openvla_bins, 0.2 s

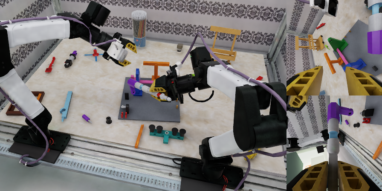R 33 -11 811, -93 22 28, 35 74 58, 14. L -44 -142 896, 81 40 44, -49 86 12, 37. Camera 755, -1 -71 -70

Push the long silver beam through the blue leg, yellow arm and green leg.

121 126 129 135 120 127 0 114 133 118 101 126 139 101
